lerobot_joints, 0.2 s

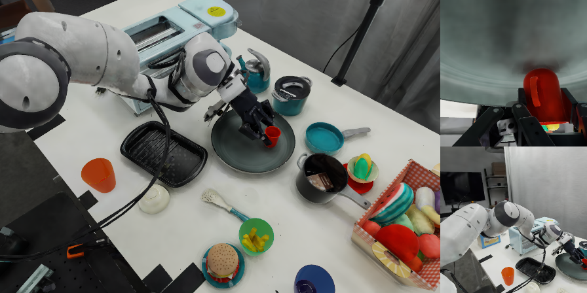R joints 33 68 -37 -69 -20 125 108, 764 -39 40, 14 -75 -64, 98 20 -2, 43. Camera 305 -293 688, 41 42 -81, 71 -70 0
{"j1.pos": 33.1, "j2.pos": 67.7, "j3.pos": -36.8, "j4.pos": -68.9, "j5.pos": -20.2, "j6.pos": 125.4, "j7.pos": 107.8, "grip.pos": 48}

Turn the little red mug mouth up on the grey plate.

{"j1.pos": 32.1, "j2.pos": 68.2, "j3.pos": -36.5, "j4.pos": -67.5, "j5.pos": -19.7, "j6.pos": 126.3, "j7.pos": 107.6, "grip.pos": 3}
